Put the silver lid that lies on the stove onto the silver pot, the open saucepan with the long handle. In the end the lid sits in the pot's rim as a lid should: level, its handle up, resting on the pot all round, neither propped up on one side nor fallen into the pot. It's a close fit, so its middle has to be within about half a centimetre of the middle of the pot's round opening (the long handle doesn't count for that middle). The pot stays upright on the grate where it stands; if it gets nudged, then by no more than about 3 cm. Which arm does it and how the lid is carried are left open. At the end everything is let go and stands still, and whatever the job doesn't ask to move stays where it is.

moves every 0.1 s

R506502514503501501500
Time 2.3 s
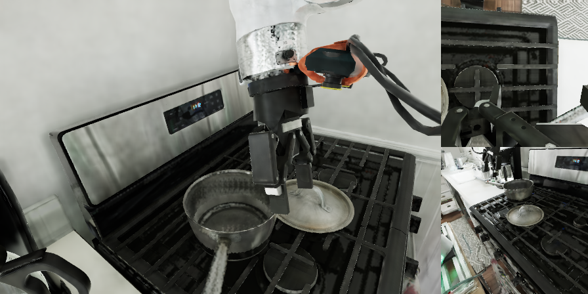C528 R523560313513593466442479421089e609452276

R513505527505503501500
R519507540508504502500
R518506535507503502500
R520505536507502502500
R521504537508502502500
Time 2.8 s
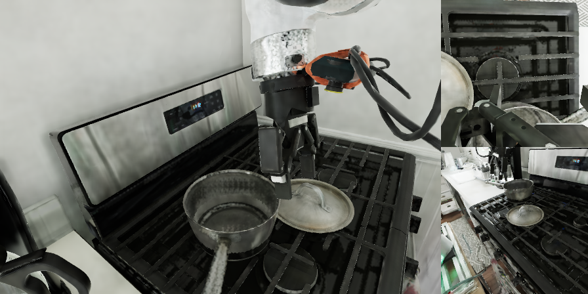C528 R527563325510595471438483424089e610452277

R524504542510502503500
R520503533508501503500
R521503533508501503500
R522504536509502503500
R524506541510502502500
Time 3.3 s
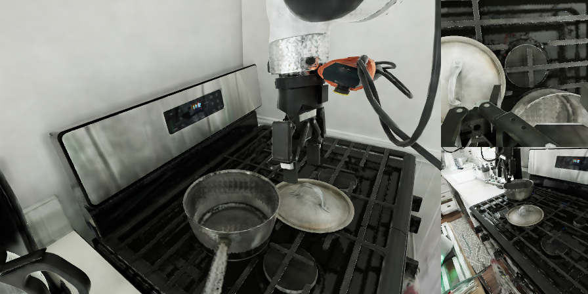C528 R534566339506598480435489425089e611452278

R521504532508501502500
R520505533508501502500
R520507535508502502500
R522508539509502502500
R520507533507501502500
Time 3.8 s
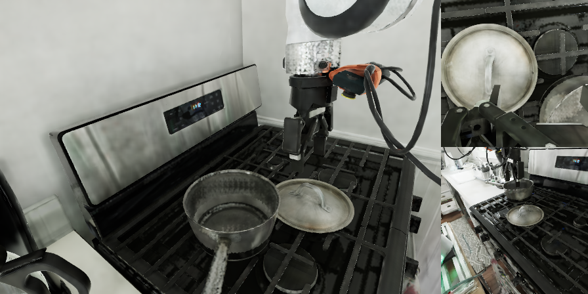C528 R540569351503599489431494428089e612452278

R517508530507501502500
R514509526506500501500
R512510524506500501500
R511509521505500500500
R510508519504499500500
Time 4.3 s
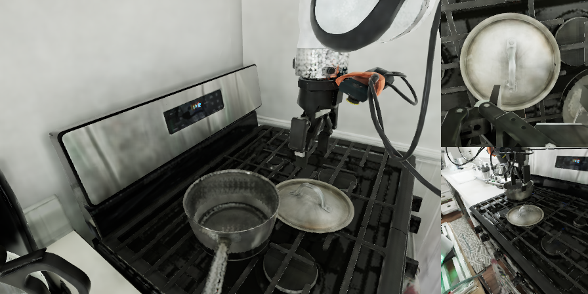C528 R544572359501600495429497429089e612452279

R509506517504499500500
R508505515504499500500
R508505514503499500500
R508504513503499500500
R508504514503499500500
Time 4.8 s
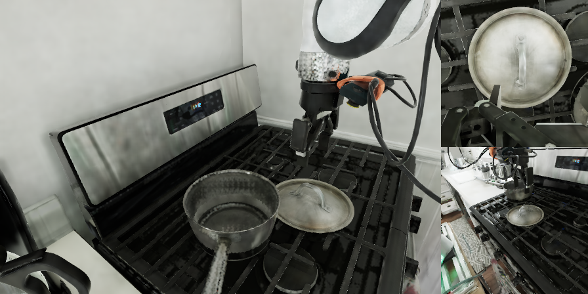C528 R546573363500600497428498430089e611452281

R507504512503499500500
R506503509
R505502507
R505501506
R504500505
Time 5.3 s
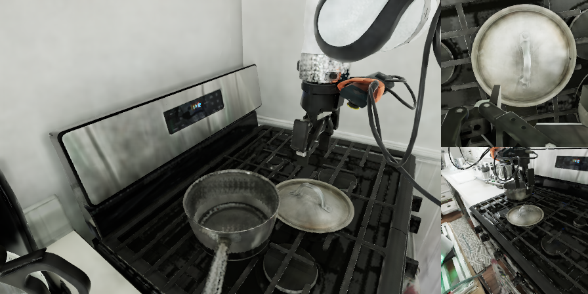C528 R547574364500600498428499431089e611452281

R505500505
R504500504
R503500503
hold
hold
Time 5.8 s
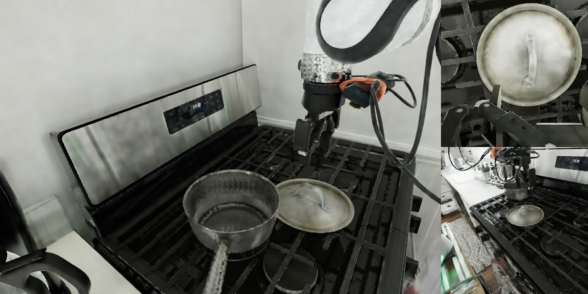C528 R548574366500600500429500429089e611452281

hold
hold
R499515499
R499529500
R499539499
R499536500
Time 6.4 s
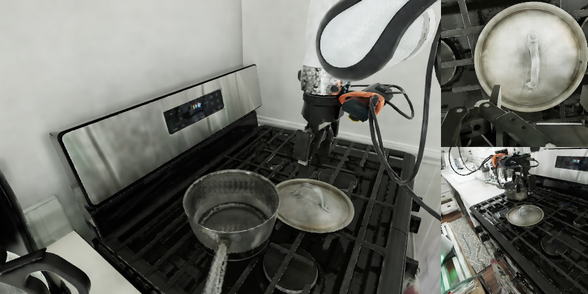C528 R548581366500600501429501429089e609453284

R499531500
R497525501
R497521500
R496518500
R496516499
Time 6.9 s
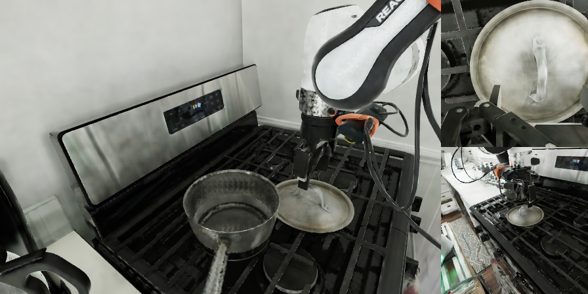C528 R549590366501600501430502429089e604454288

R496510499
R496509499
R496508499
R496510498
R496511498
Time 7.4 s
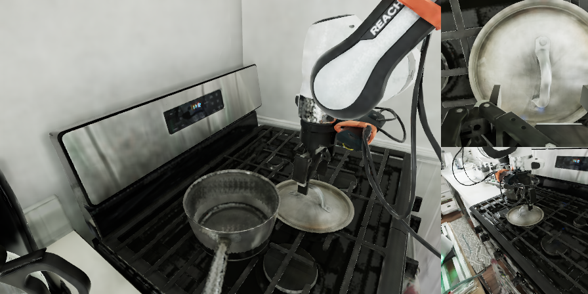C528 R549593366502600501430502428089e602455290

R495510498498502502500
R495507498498502502460
R495504498498502502460
R495502498498502502460
R495501498498502502460
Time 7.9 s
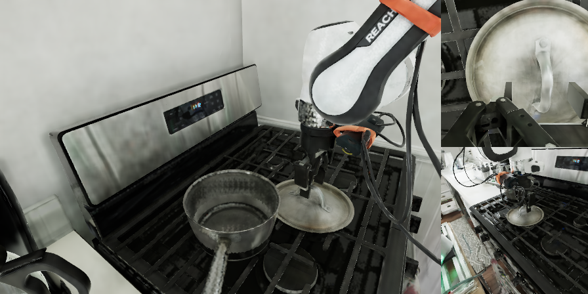C528 R549595366501600500430501429060e601455291

R495501499499501501460
R496500499499501500460
R497500500500500500460
R497500500500500500465
R498500501500500500475
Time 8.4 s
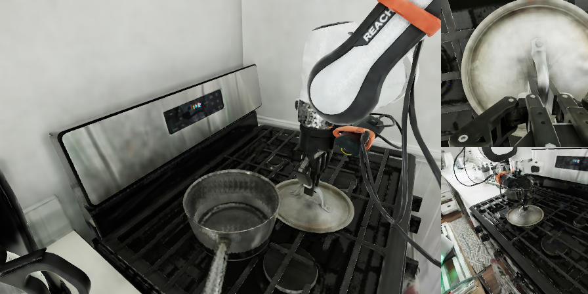C528 R548596365500600500429500429014e601455291

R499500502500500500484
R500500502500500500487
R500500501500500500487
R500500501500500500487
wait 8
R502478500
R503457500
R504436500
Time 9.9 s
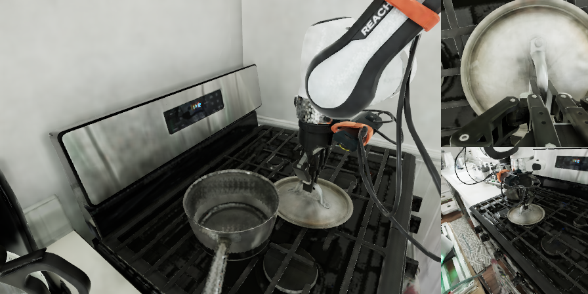C528 R547592367500600499429499430013e602455290

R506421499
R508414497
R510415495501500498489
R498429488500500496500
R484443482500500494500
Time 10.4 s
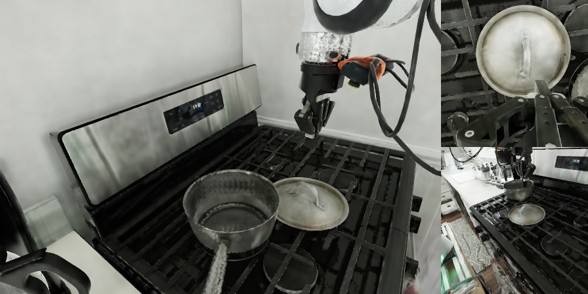C528 R545564366497600498430496429000e613452280

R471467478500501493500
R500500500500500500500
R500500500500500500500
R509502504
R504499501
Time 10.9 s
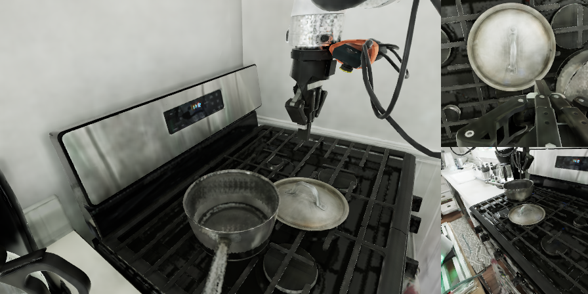C528 R540559364498600497431496428000e613452279

R502498499
R502498499
R505512501501501500540
R508527503501501499540
R510536504501501499540
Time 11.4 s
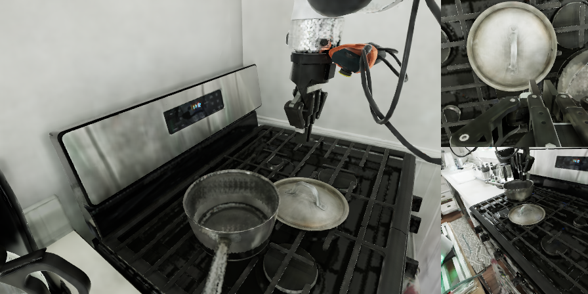C528 R540562364498600497431497428018e612452280

R513545505501501499540
R515548506501501499540
R514545506502501499540
R513544505502501499540
R511541503502501499538
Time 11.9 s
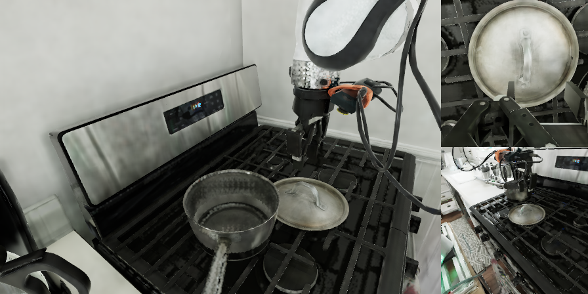C528 R543579367499600499430498429064e607453285

R509537502501501499529
R508528501501500499519
R506523501501500499510
R505519500
R505517499
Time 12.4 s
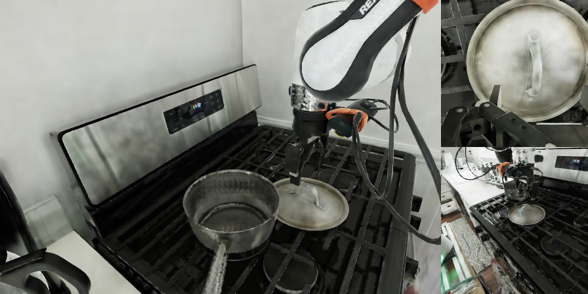C528 R545589368500600499430500429088e602454290

R505515499
R505513498
R504511498
R504511498
R504511498
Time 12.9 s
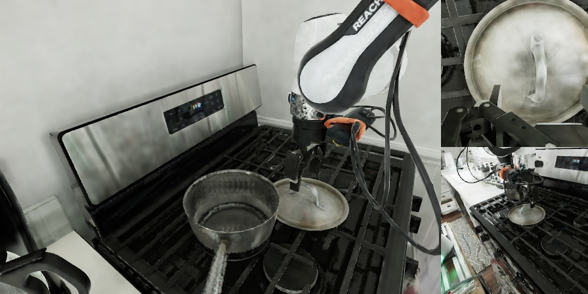C528 R545593368501600499430500429088e600455292

R504511497
R504508497501501500460
R504506497501501500460
R504503497501501500460
R504502497501501500460
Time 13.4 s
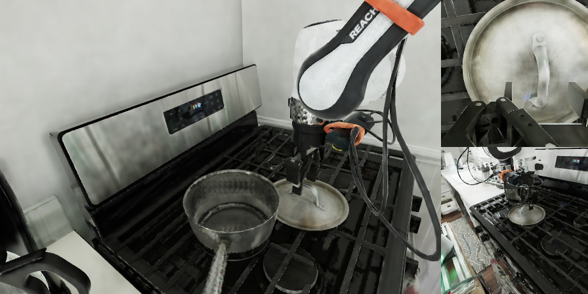C528 R545595368501600500430500429060e598456293

R504501497501501500460
R504501497500501500460
R504501497500501500460
R503500498500501500465
R501499498501500500475
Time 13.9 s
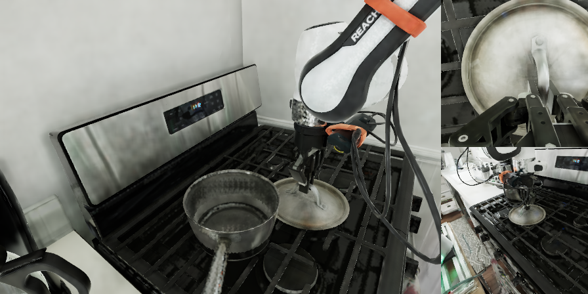C528 R546596368501600500430500429014e598456293

R500498498501500500485
R500498498500500500487
R500498498500500500487
R500498499500500500487
R500498499
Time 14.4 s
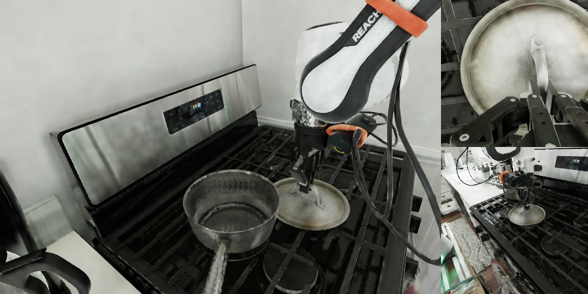C528 R546596368501600500430500429013e599456293

R500498499
R501498500
R501498500
R501498501
R500498501
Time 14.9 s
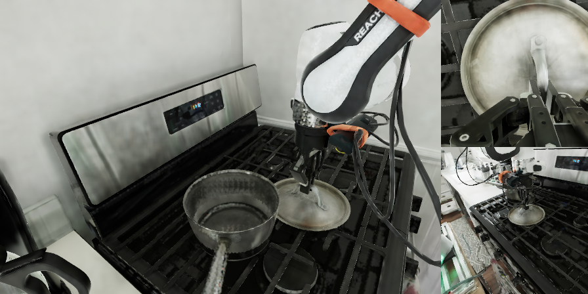C528 R546595367500600500430500429013e599455292

R500498502
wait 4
R504479502
R508458504
R508439504
R507426504
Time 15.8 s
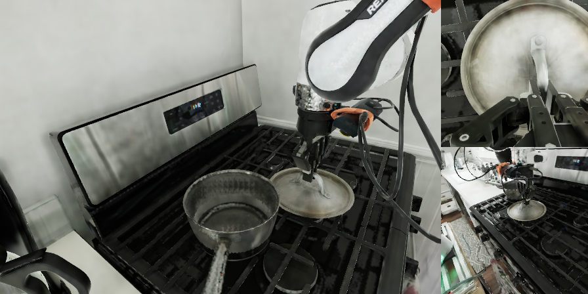C528 R547585368501600500430501429013e604454288

R503423501
R500425498
R484437491
R469448484498500498490
R457470479498500497490
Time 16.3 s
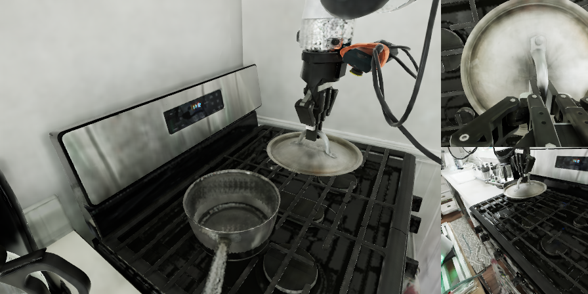C528 R545559366500600501429501429013e615452277

R451489478497500496490
R452502479497500496490
R452509481496500496490
R451512483496500496490
R450512484496500496490
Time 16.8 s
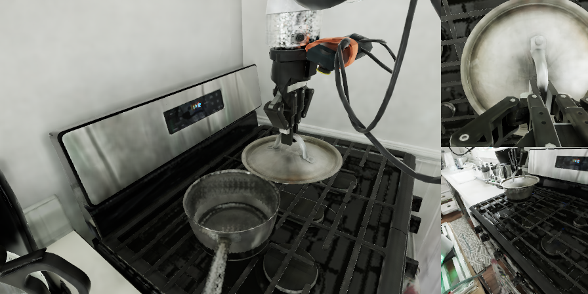C528 R530558357504600500429503429013e610452278

R448512483495500497490
R448512482495500497490
R450511483495500497490
R460509486495500498490
R464509488495500499490
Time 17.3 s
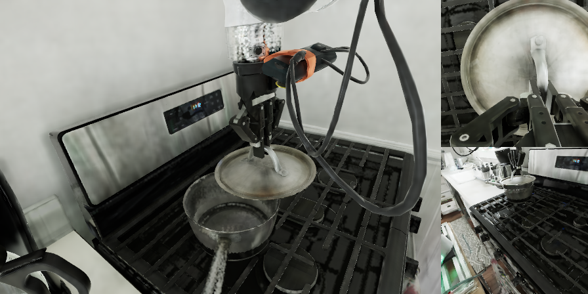C528 R517560352507600500430505429013e602453283

R467508489495500499490
R469507489495501499490
R471507488495501500490
R473507489495501500490
R476507489495500500490
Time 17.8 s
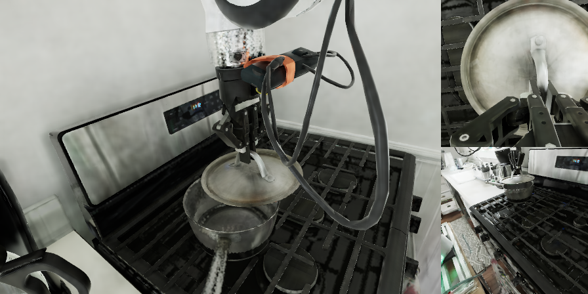C528 R509562349508600499430505429013e598454285

R477506490495500500490
R478506489495500500490
R478506489495501500490
R479506489495501500490
R482506491495501500490
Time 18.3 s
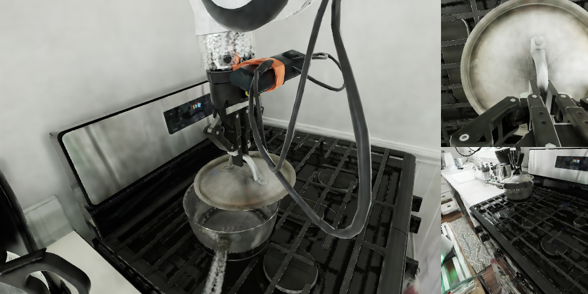C528 R506562348508600499430505429013e595455286

R485506492495500500490
R487505493495500500490
R487505493496500500490
R489504495496500500490
R492503497
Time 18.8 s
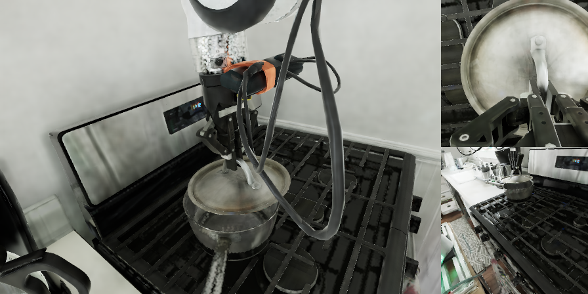C528 R503563346508600496429503429013e593456287

R496502499
hold
hold
R502498501
R502499500
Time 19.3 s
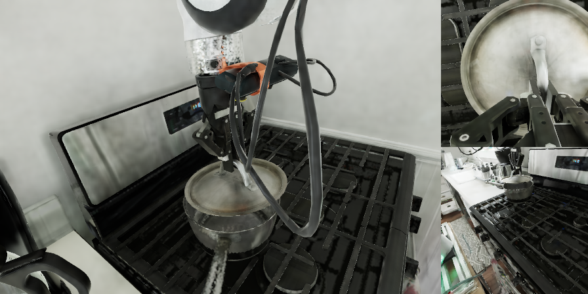C528 R502564346509599495429502430013e592456288

R502499500
R502499499
R502499499
R502499499
R502499499
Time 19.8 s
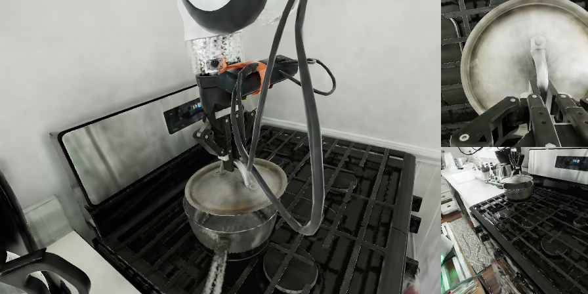C528 R502564346509599495429502429013e592456288

R502499499
R501507498
R500514498
R500515498
R499518500
R496519502
R495517503
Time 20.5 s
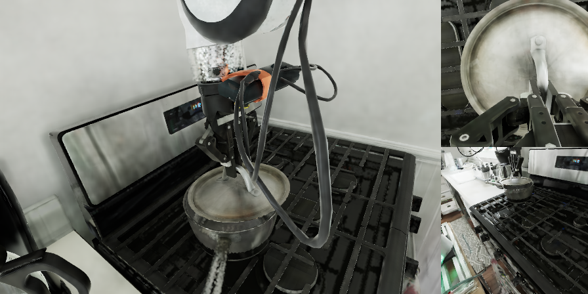C528 R503567345510599494430503429013e591457288

R493515504
R492512505
R491510505
R490508506
R490509506503500504490
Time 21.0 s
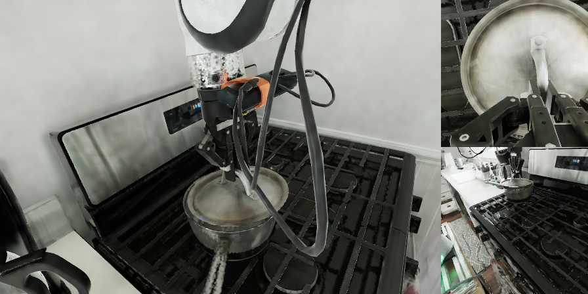C528 R502569345510599494430502429013e590457289

R490510506504500506490
R493512505505500508490
R497514502506500508490
R500512500504500506490
R502507499503500504490
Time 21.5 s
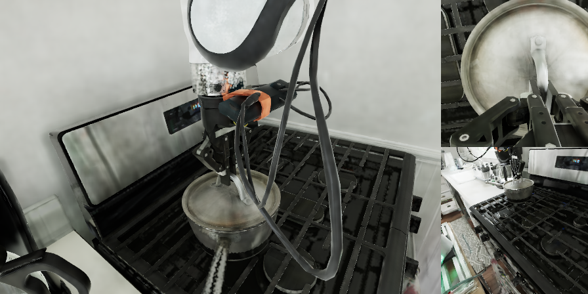C528 R500572347503600498430501429013e590457289

R502503499502500503490
R501502499502500503490
R501502500502500502490
hold
hold
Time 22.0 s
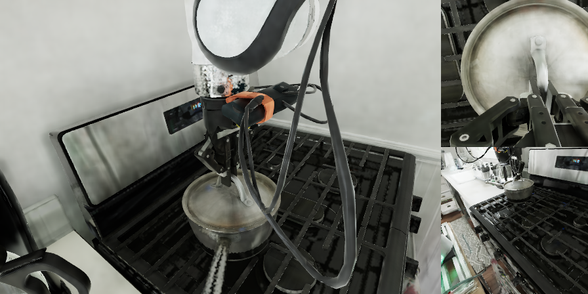C528 R500572347502600499430500429013e591456288

hold
hold
hold
hold
hold
hold
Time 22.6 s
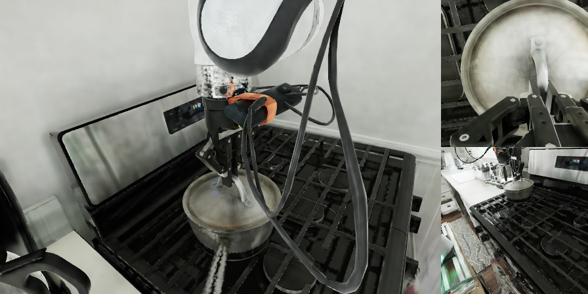C528 R501572346501600500430500429013e592456287

R499500501500500500532
R499500501500500500532
R499500501500500500531
R500501500500500500521
R500502500500500500512
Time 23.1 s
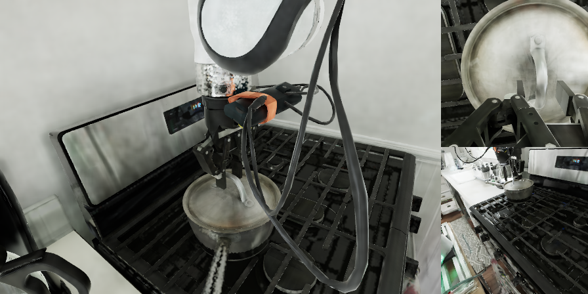C528 R500572347500600500430500429043e592456287

R500502500
R500502500
R500502500
R500502500
R500502500
R500502500
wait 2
R500480500500500499540
R500459500500500499540
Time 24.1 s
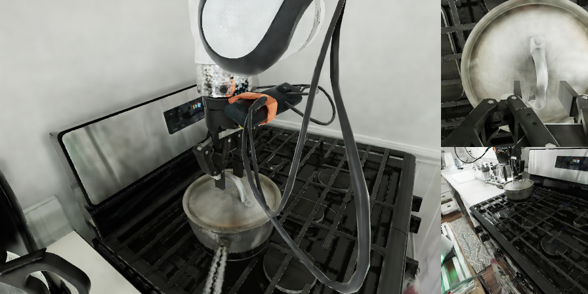C528 R500572347500600500430500429047e592456287

R500435500500500499540
R501419499500500499532
R502436498500500499522
R503460498499500499513
R504484497
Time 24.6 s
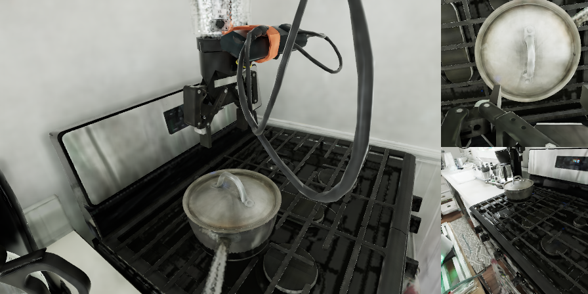C528 R500550347498600501430500429089e599454283

R503497498498500497500
R502499498498500497500
R502499499
R500498500
R498498501
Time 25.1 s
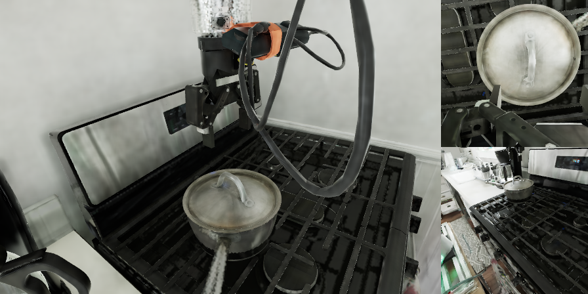C528 R501550346500600500430500429089e599454283

R498498501
R498499501
hold
hold
hold
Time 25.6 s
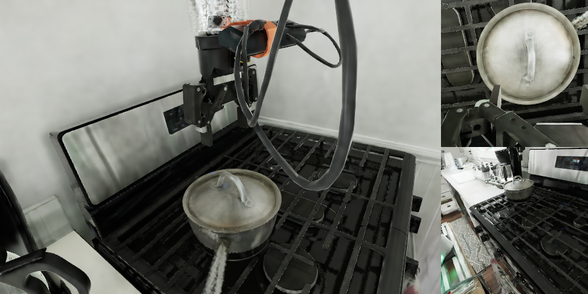C528 R500550347501600500430501429089e598454283

hold
hold
hold
hold
hold
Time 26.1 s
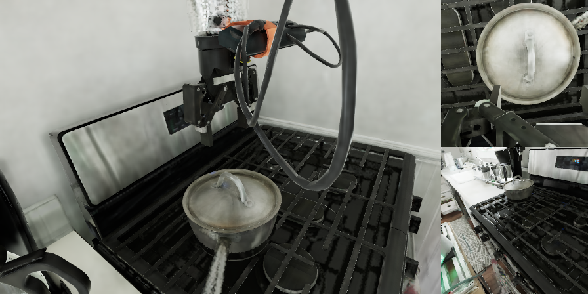C528 R500550347501600500430501429089e598454283

hold
hold
hold
hold
hold
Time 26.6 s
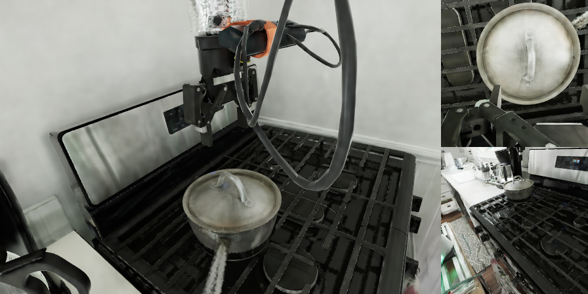C528 R500550347501600500430501429089e598454283

done
